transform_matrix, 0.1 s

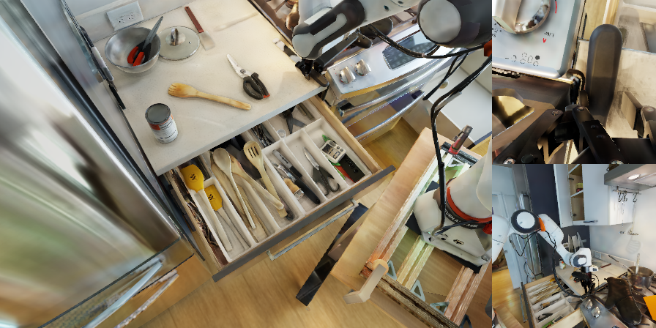R 561 -210 18, -12 -11 -99, 18 98 -13, 40. Camera 247 537 880, 28 -34 -90, -77 -63 0
matrix: -0.976 0.179 -0.125 0.561 0.192 0.976 -0.105 -0.210 0.103 -0.127 -0.987 0.018; gripper: 0.040

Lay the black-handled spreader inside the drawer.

matrix: -0.974 0.187 -0.130 0.561 0.201 0.973 -0.111 -0.215 0.105 -0.134 -0.985 0.017
